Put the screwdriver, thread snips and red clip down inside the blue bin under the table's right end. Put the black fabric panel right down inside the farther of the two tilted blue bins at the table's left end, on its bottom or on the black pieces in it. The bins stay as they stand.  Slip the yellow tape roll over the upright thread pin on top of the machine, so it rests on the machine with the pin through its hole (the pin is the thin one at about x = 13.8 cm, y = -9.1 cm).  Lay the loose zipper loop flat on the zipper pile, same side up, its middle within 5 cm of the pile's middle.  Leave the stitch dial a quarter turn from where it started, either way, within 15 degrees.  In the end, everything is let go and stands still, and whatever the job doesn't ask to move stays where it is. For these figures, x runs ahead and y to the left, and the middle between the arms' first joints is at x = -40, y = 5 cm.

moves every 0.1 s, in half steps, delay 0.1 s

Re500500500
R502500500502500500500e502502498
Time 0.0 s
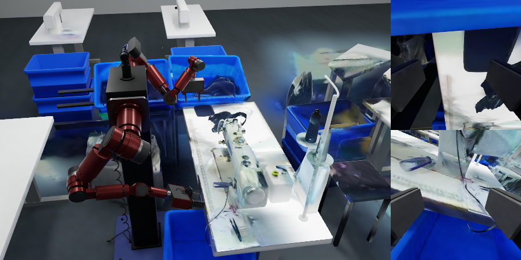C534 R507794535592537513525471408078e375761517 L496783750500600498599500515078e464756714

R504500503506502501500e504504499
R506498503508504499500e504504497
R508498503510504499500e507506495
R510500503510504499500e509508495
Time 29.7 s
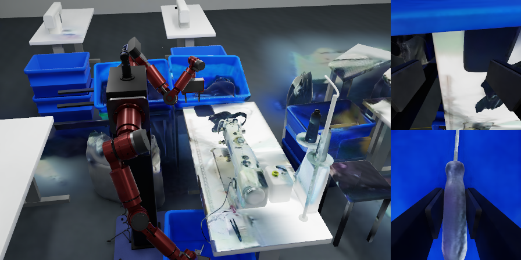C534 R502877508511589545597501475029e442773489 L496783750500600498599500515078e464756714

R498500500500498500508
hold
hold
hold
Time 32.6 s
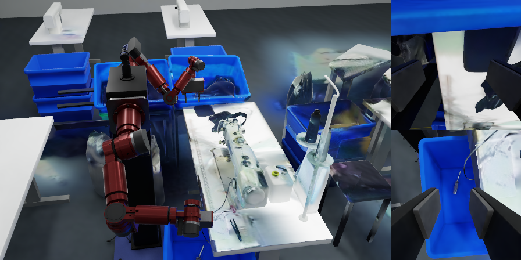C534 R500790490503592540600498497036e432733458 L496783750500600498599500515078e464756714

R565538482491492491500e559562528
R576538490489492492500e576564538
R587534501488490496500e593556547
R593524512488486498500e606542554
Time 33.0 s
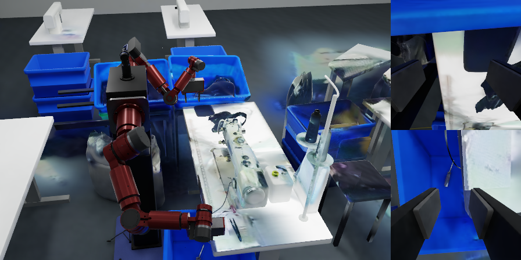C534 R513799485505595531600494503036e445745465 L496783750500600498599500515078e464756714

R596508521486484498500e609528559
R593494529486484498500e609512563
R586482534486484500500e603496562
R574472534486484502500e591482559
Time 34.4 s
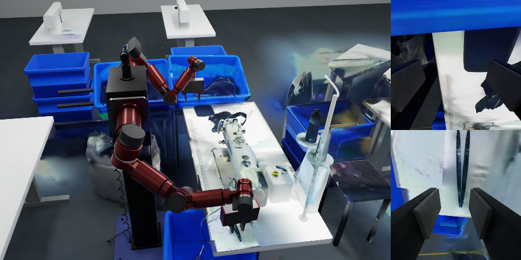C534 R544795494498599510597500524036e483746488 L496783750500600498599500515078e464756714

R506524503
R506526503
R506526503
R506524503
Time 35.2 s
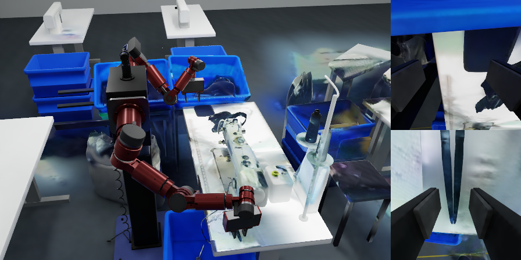C534 R547805495498599510597500524027e484748490 L496783750500600498599500515078e464756714

R500500500500500500482
R500502498500500500488
R500500500500500500488
R500500500500500500488
R479468489508506501490
R458434478514514502490
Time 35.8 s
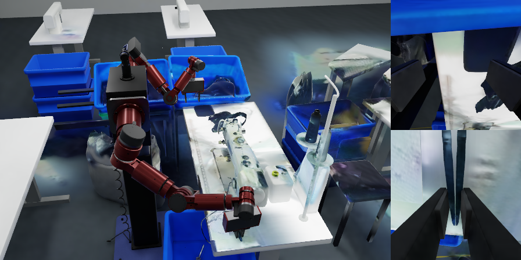C534 R546804495497599512597500524014e483748489 L496783750500600498599500515078e464756714

R457440474520520503490
R458452478526524501490
R458454478526526501490
R457456478526526503490
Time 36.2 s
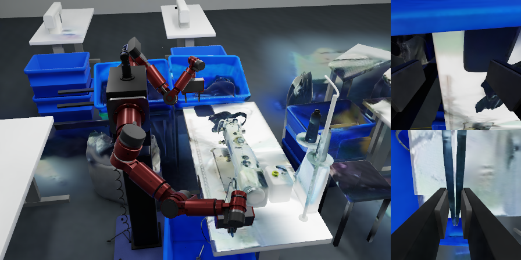C534 R536791491499596529600499508014e477747482 L496783750500600498599500515078e464756714

R478476487514514502490
R497496494
hold
hold
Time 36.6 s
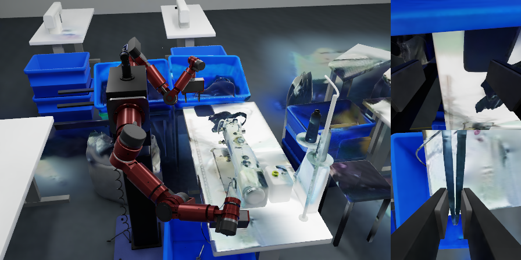C534 R532787488500593537600500499014e472748478 L496783750500600498599500515078e464756714

R479516491503502504490e487508494
R430550468514510516490e456524482
R376578445520518529490e423536472
R347580437522522533490e406534467
R354560444521522527490e407524469
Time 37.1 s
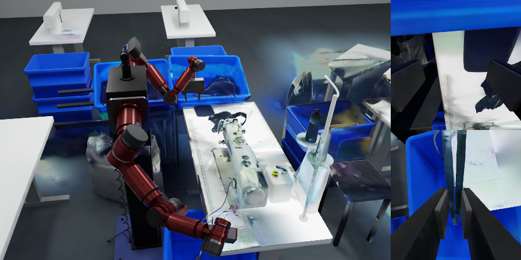C534 R514798481491587548599515491014e463752474 L496783750500600498599500515078e464756714

R402534463512516518490e436512479
R460514485503506508490e475502493
R492502497
hold
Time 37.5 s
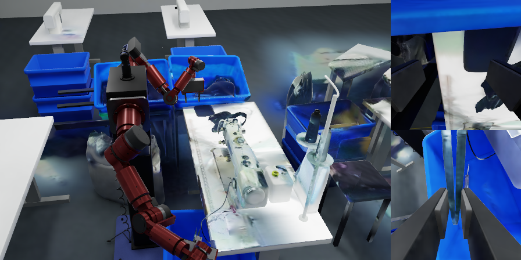C534 R497805474487582555595526484014e451755470 L496783750500600498599500515078e464756714

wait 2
R502508500e498502502
R510528501496504497490e499508506
R520552503492506497490e498518512
R524576505492508497490e500522516
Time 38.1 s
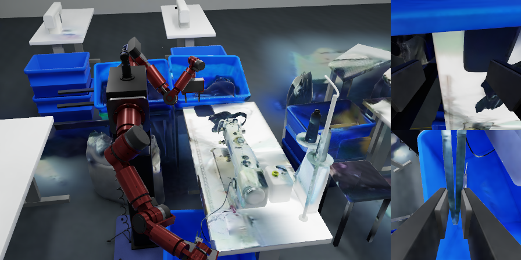C534 R499809474489584554595525481014e451756471 L496783750500600498599500515078e464756714

R525596509491510495490e495528522
R523610511486512496490e493534525
R517620512484512496490e492536529
R510626513485510494490e488538533
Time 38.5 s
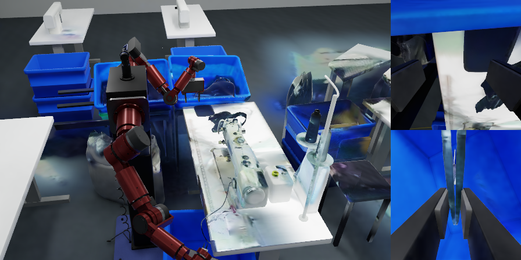C534 R505831475497589545594518471014e450762476 L496783750500600498599500515078e464756714

R500628514484510496490e487538535
R492624517484510496490e483536534
R485614518484510496490e481534534
R479602519486508498490e482530532
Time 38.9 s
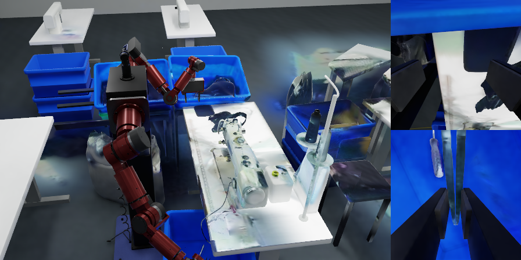C534 R506858476505594532592508461014e447770483 L496783750500600498599500515078e464756714

R477588519488506496490e482524528
R478570515490504497490e483520524
R478552513492502499490e487516519
R489530511e492508511
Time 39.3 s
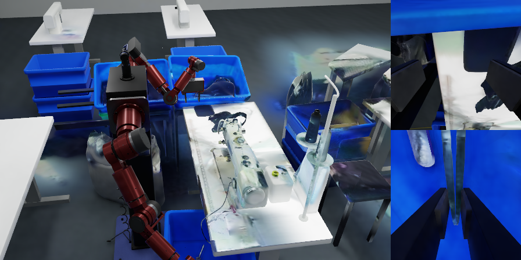C534 R502876479509597523590501457014e443775488 L496783750500600498599500515078e464756714

R493510505e497504504
hold
hold
hold
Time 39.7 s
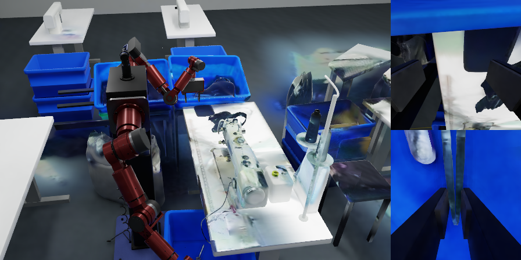C534 R501878480509597522590501457014e443776489 L496783750500600498599500515078e464756714

hold
R500500500500500500518
R500500500500500500518
R500500500500500500508
hold
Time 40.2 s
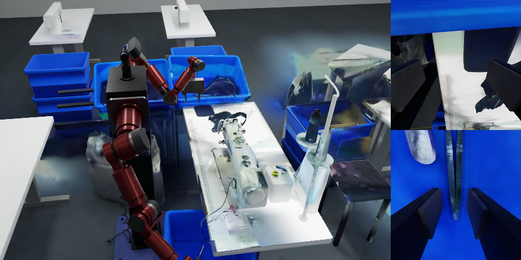C534 R501878480509597522590501457031e442776489 L496783750500600498599500515078e464756714

hold
hold
R493458509
R488414517
R480408515
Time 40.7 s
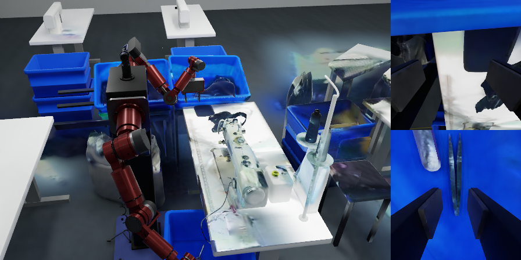C534 R501871481510597523590501456031e438776489 L496783750500600498599500515078e464756714

R480406513
R484406514500502498500
R486406516
R490404517505506495500
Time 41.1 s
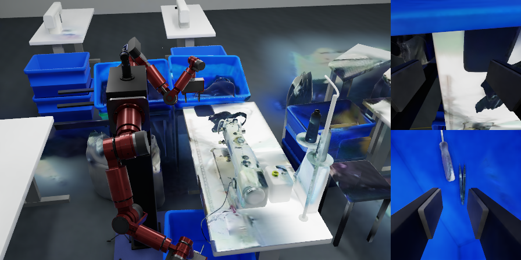C534 R497850486510597523589501455031e426773485 L496783750500600498599500515078e464756714

R496402518509510491500
R502404518514514488509
R506404519518518484509
R505404521520520485509
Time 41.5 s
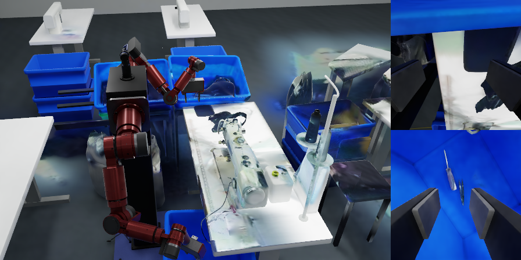C534 R497828490520593531585499447038e418771483 L496783750500600498599500515078e464756714

R507406521520520485506
R509406523520520483508
R509404523520520483506
R507404523520520483508
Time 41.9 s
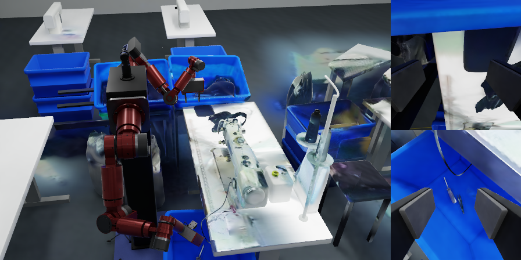C534 R499806496537583541575498434051e412770484 L496783750500600498599500515078e464756714

R509404521520520483506
R505448511511512491500
R502490502
hold
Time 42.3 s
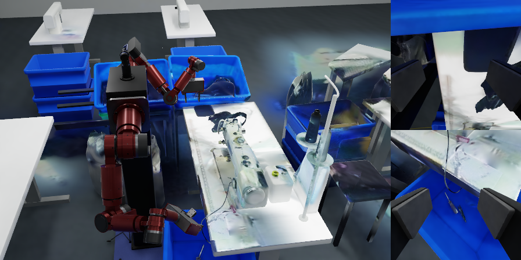C534 R500792499549575545567500426058e410771485 L496783750500600498599500515078e464756714

hold
hold
R508504503502502498500e500502502
R526512514505508495500e499506510
R549518529507514491500e499512520
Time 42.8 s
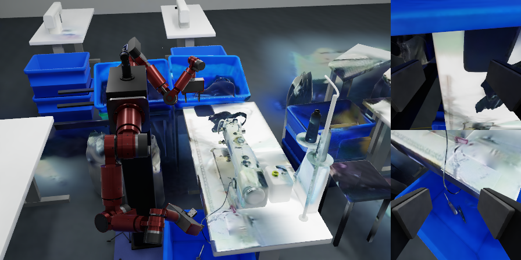C534 R502792500552573544566499425058e410772486 L496783750500600498599500515078e464756714

R563522541510520489500e501518526
R572522552512522485500e498520532
R571516560515520482500e497520536
R563508561517520482500e497518536
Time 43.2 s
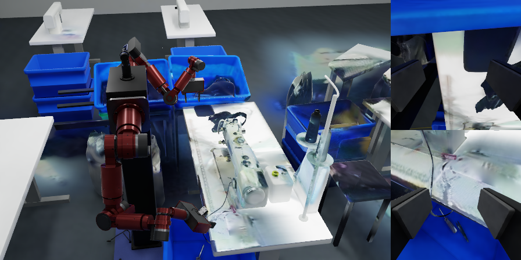C534 R517796508566563540553499415058e410775492 L496783750500600498599500515078e464756714

R553502557516518484500e497516534
R538498547512512487500e499512526
R520498531507506493500e498506516
R504500513e499502506
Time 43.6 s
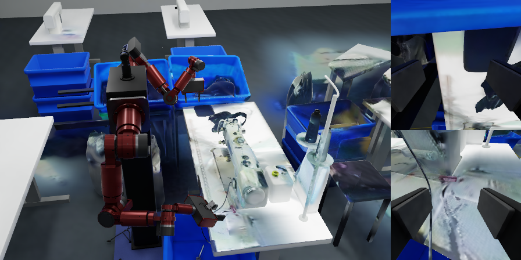C534 R528796519577551537542502409058e409778498 L496783750500600498599500515078e464756714

hold
hold
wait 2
R510502503500502500500e503500496
R529506510501508496500e512496487
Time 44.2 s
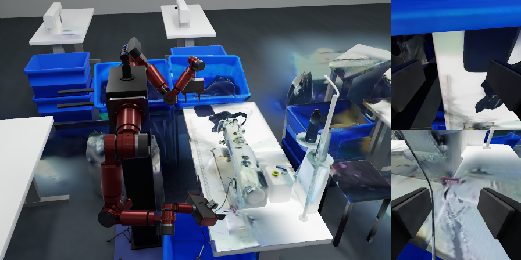C534 R529796520578550537541503409058e409778498 L496783750500600498599500515078e464756714

R546508518499512494500e519490476
R547508526499510492500e526488469
R538504529499504490500e522488473
R521504523499502494500e515492482
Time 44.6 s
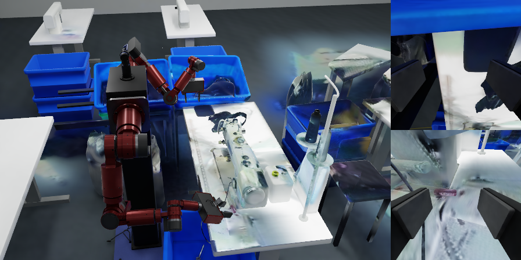C534 R538797524584545531534501406058e413776494 L496783750500600498599500515078e464756714

R507502509e505496493
hold
hold
hold
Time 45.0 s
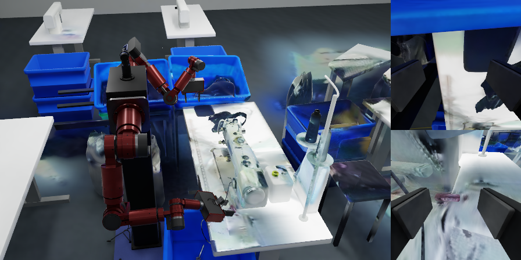C534 R540797526585544530533500406058e415776492 L496783750500600498599500515078e464756714

hold
R506510501
R514518504500498500500
R513518512
R508516515500498500500
R501508520
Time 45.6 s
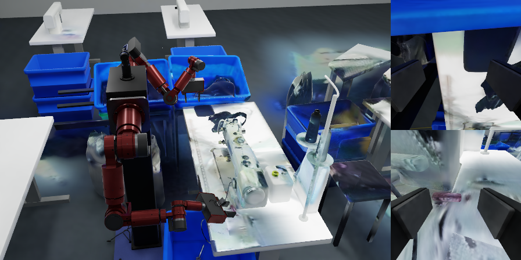C534 R542801528584544531534500406058e417776493 L496783750500600498599500515078e464756714

R497502522
R504500515
R511502508
R515502506
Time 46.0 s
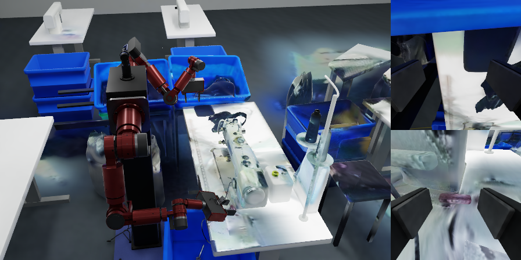C534 R542802531584544531535500406058e418778495 L496783750500600498599500515078e464756714

R516502504
R516502504
R514502504
R508500503500500498494
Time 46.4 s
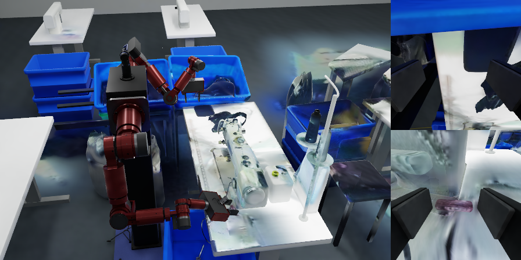C534 R546802532584544531535500406058e421779496 L496783750500600498599500515078e464756714

R502498502500500498494
R500500502500500500489
R500500500500500500489
R500500500502500500493
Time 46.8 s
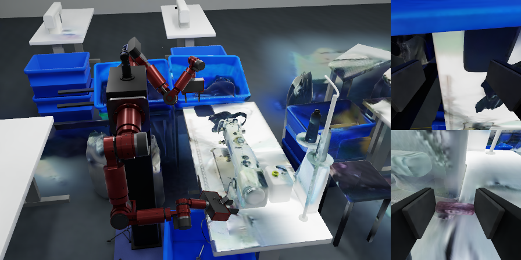C534 R546802532585543531535500406047e421779496 L496783750500600498599500515078e464756714

R500500500500500500494
R500500500500500500494
R500500500502500500504
R477482475497496508500
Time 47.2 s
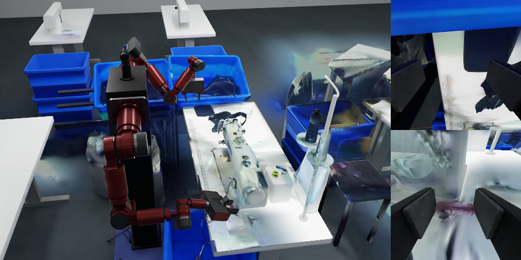C534 R546802532585543532535500406047e421778495 L496783750500600498599500515078e464756714

R456462452494494513500
R453450443490492517500
R450446449487490522500
R454440450487490522500
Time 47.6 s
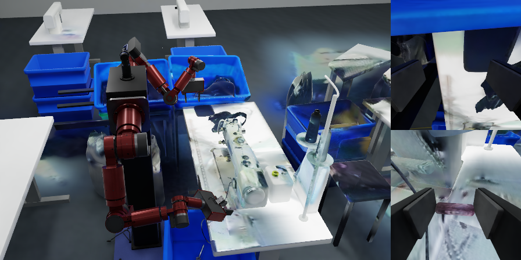C534 R537795524576555534540501408046e420771484 L496783750500600498599500515078e464756714

R457438448487488522500
R457438448487488522500
R457438448487490522500
R478464469490494511500
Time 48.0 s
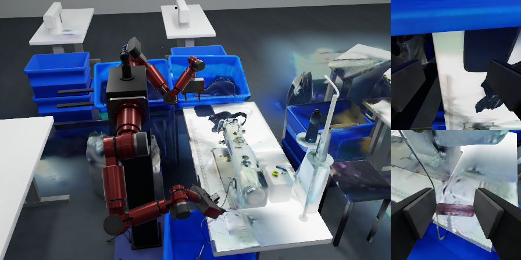C534 R525783513560572535548501413046e424758470 L496783750500600498599500515078e464756714

R499488490
hold
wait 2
R492518483499504506500e492498499
R470566437495510520500e470494498
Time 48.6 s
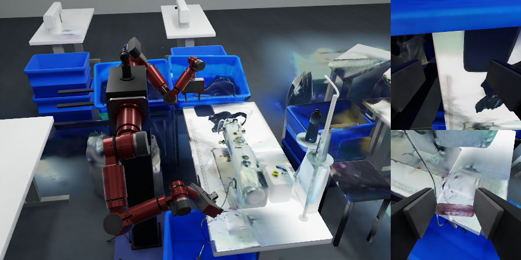C534 R524780510558575533549500413046e424753467 L496783750500600498599500515078e464756714

R436612391490516533500e448486499
R404628370487520541500e438480498
R393614381489516539500e442476498
R420572423493510525500e462482499
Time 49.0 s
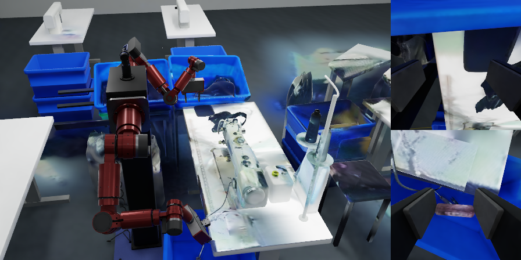C534 R509803487541589520539503408046e415750466 L496783750500600498599500515078e464756714

R466528471496506512500e484492500
R492506497
R502500500
hold
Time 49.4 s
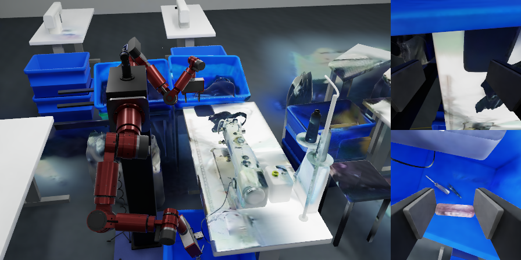C534 R501809480534593516535504406046e411748466 L496783750500600498599500515078e464756714

hold
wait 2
R503506496e500502502
R508526487500504500500e503510504
R513552476500510500500e507520511
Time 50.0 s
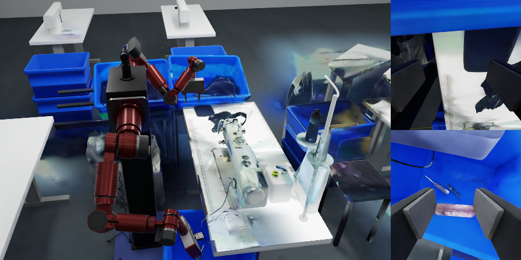C534 R502811479534593516534504406046e411749466 L496783750500600498599500515078e464756714

R514576468500514502500e512528516
R513598463500514502500e520534519
R509614461497514504500e523538521
R499626462493514507500e529540524
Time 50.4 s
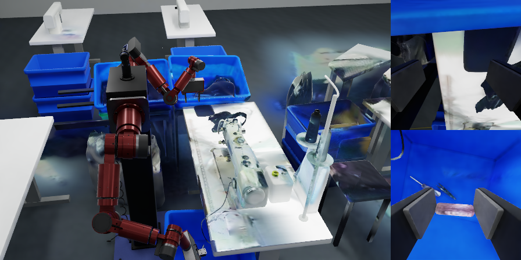C534 R505829471535593511524503403046e415755470 L496783750500600498599500515078e464756714

R492630467491512509500e533540527
R485628474491510509500e536540529
R481620479489506509500e536536529
R476610485489502511500e537532527
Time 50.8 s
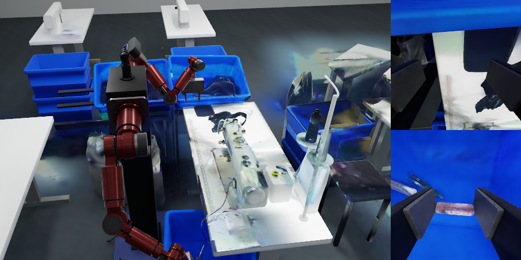C534 R502857463530596501516496401046e421763475 L496783750500600498599500515078e464756714

R475592489489500511500e535526525
R479572491491498507500e527522522
R483552494493496505500e520516517
R490530499496498503500e513508510
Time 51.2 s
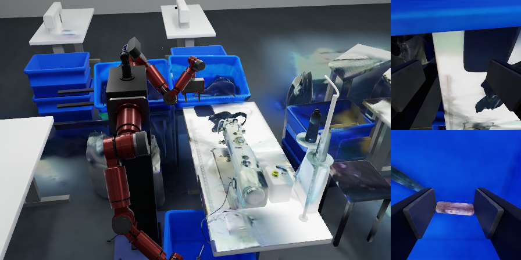C534 R497875459523597493517489402046e428768480 L496783750500600498599500515078e464756714

R498510502e506502503
hold
hold
hold
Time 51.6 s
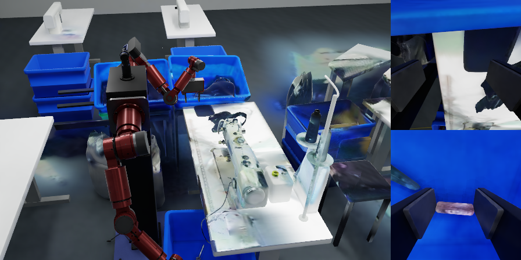C534 R496878459522597492517488402046e429769481 L496783750500600498599500515078e464756714

hold
R500500500500500500514
R500500500500500500513
hold
hold
